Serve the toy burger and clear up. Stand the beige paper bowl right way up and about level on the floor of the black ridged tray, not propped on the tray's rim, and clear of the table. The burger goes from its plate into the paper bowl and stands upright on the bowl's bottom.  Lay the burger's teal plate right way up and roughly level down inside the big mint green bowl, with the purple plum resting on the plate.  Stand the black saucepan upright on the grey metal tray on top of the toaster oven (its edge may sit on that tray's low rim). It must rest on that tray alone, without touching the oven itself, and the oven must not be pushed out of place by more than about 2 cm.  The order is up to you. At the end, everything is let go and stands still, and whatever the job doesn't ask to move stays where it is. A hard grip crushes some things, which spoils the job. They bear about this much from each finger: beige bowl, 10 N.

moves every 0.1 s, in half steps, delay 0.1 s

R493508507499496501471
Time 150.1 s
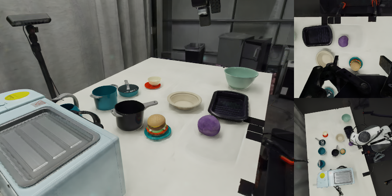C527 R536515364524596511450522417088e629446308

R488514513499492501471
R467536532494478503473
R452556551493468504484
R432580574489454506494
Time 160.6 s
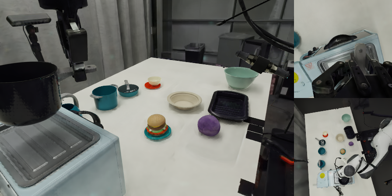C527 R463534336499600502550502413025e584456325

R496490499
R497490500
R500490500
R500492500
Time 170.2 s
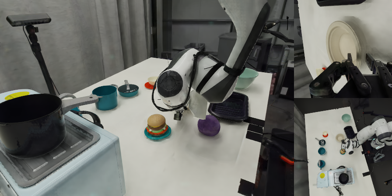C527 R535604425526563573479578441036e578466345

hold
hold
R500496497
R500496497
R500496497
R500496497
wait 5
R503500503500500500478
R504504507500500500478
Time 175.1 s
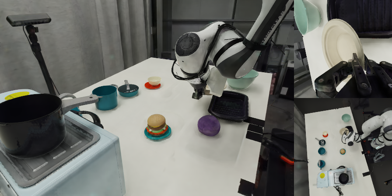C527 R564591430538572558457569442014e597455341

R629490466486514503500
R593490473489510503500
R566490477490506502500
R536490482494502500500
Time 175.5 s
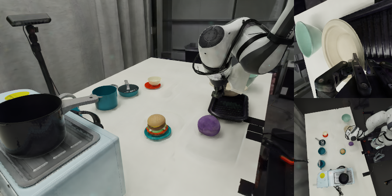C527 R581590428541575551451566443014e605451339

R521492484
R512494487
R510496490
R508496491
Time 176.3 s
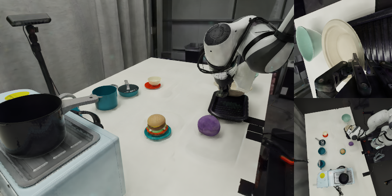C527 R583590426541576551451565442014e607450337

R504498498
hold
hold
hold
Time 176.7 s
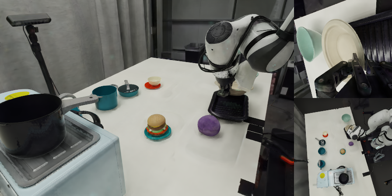C527 R583589426541576550451565441014e608450337

hold
hold
R496514502
R494526503
R492546503
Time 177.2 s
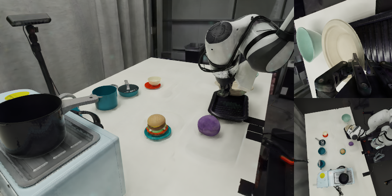C527 R583590426541577550451564441014e607450338

R490562504
R492564509
R489560514
R488550519
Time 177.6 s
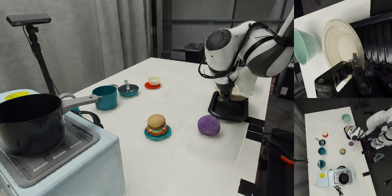C527 R584597424541577548452563440014e604452340

R489542520
R489536520
R489534520
R490530519
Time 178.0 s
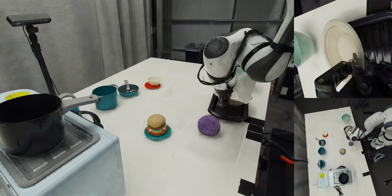C527 R583601424542577548452564440014e601454344

R490526519
R490520519504498501515
R492516517504498501515
R492512517506500503513
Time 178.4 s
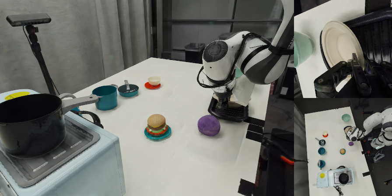C527 R583603424542577548452564440026e600455345

R492512517
R490510516
R493510513
R495510509
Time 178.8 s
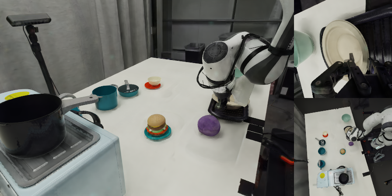C527 R583604426541577550452564441029e599456346

R497506506
hold
hold
R500496497
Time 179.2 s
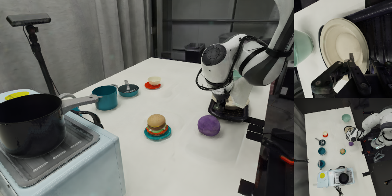C527 R582605427541576550451565441029e598456347

R496486490
R490476485
R482460475
R477446464
R472428448
R475412437
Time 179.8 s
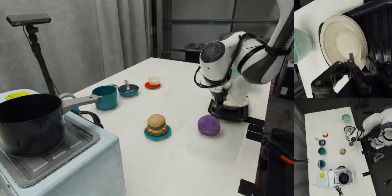C527 R578601426539577551449564442029e600455344

R483418437497498494500
R493428444496498493500
R508452455496498493500
R515470464496500493500
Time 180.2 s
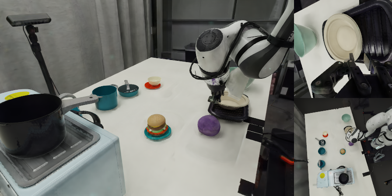C527 R573592421538577551449564442029e604451338

R516482471496500493500
R516488474496500493500
R514488477496500493500
R514488477496500493500
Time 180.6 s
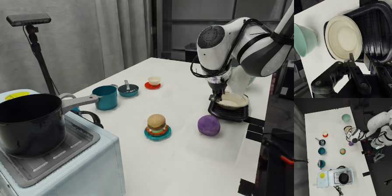C527 R574591420539577551450564442029e605450336

R510488481497500494500
R505490486
R503494491
R503498497
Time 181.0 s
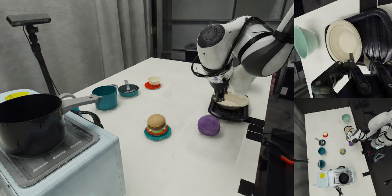C527 R575589417541576550451565441029e606450334

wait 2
R499502504
R499502504
R499502504
R499502504
R499502504
R499502504
R499502504
R494496503494500506500
R492488500489502509500
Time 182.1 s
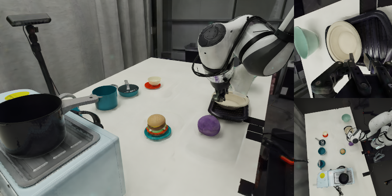C527 R576589417541577550451564441029e607449333

R456478488479502519540
R422470478472502529540
R379468464470502532540
R350468454472502532540
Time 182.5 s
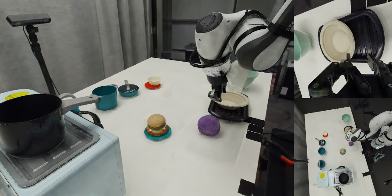C527 R568587413534586537443551435051e608449332

R330478443474500527537
R322486440476500525528
R323496441475502523518
R325502446471504525508
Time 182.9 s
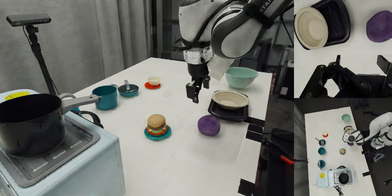C527 R542583403520595525436532430088e605449331

R329506450468504525500
R334506454468504525500
R354506462472504520500
R372508469476502516500
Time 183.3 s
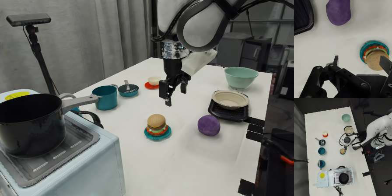C527 R516582393505600507431508428088e598452334

R405508481482502510500
R430508489487502507500
R460508498492502503500
R479506502
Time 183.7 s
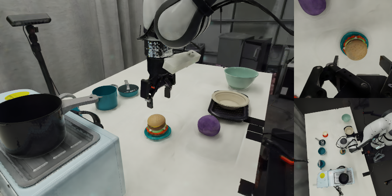C527 R506582391500600501430501429088e593454336

R489504503
R493504504
R494504503
R494504503
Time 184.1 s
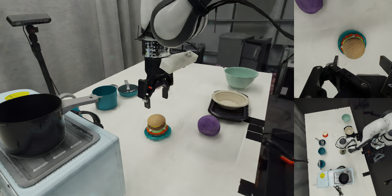C527 R505583391500600500430500429088e592455337

R497504503
hold
hold
hold
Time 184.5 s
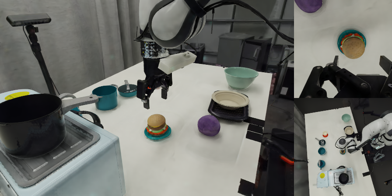C527 R504583391501600500430500429088e591455337

hold
hold
hold
R501510499
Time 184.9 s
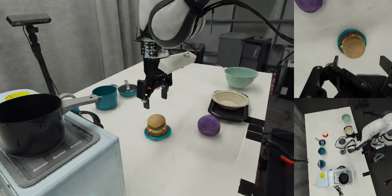C527 R505583391501600500430500429088e591456338

R501522499
R503550500
R503574503
R500588503
R500592506
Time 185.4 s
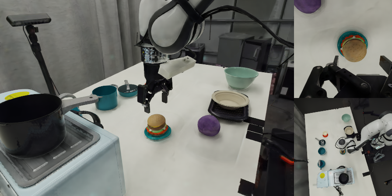C527 R505590391502600498429500429088e588458340

R502576504
R502558504
R500540506506498503500
R500530506506498503500
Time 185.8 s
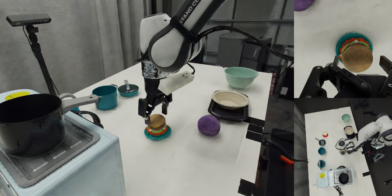C527 R505601390502600498429499429088e584461343

R502518507506498503500
R502512507506498503500
R502506507506498503500
R502504507506498503500
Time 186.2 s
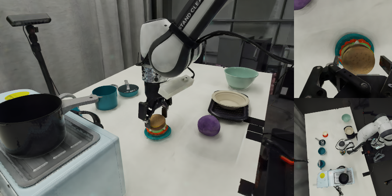C527 R505603390501600498429499429088e583463344

R502504507506498503500
R502504507506498503500
R504504504
R507504504
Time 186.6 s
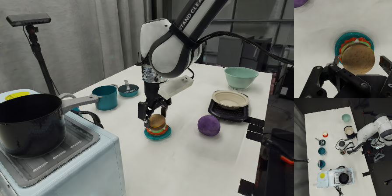C527 R504603391500600499430499429088e583463344

R507502501
R504500501
hold
R500496497
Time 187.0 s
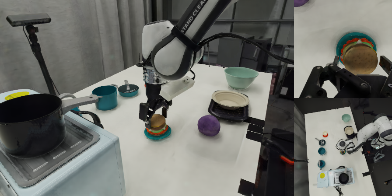C527 R505604392500600500430500428088e583463344

R500496497
R500496497
R500496497
R500496497
R500496497
R501496499
hold
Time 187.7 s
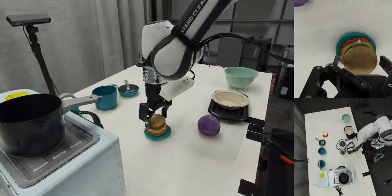C527 R505603391500600500430500428088e583462344

hold
hold
hold
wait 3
R500500500500500500460
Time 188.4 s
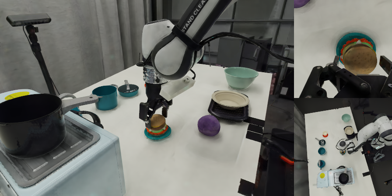C527 R505603391500600500430500429088e583462344

R500500500500500500460
R500500500500500500460
R500500500500500500460
R500500500500500500460
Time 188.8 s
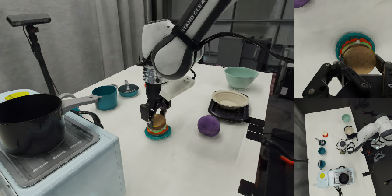C527 R505603391500600500430500429064e583462344

R500502500500500500460
R500502500500500500460
R500502500500500500460
hold
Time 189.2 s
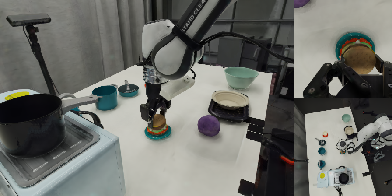C527 R505603391500600500430500429064e584461343

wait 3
R500488500
R500474500
R514450508500514500490
R531428516499528499490
R580428538499536499490
R621436555499540499490
R653452566497538500490
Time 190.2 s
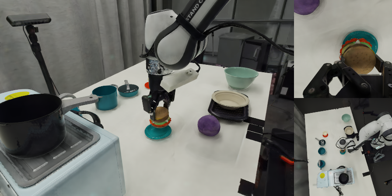C527 R512595397501600502420502440064e589458341

R667464569496534502490
R668470567496534502490
R663470567496532504490
R657472567497534506490
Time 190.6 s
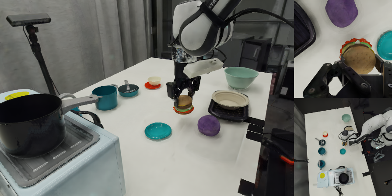C527 R538591410503600501410503457064e600453340

R653472569497534506490
R651472570499534507490
R651472573499534507490
R646472573500534506490
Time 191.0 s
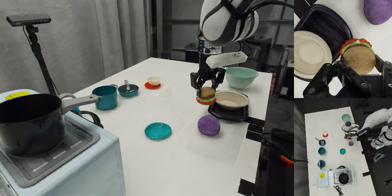C527 R563589421503600501403503476064e608451339

R643474573499534504490
R624476564499530504490
R606478554497524506490
R572482541497516506490
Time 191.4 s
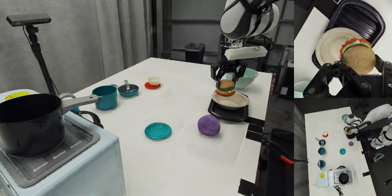C527 R585587431503600501400503495064e613450340

R543482533497510506490
R517484522496504504490
R500486517
R495488514
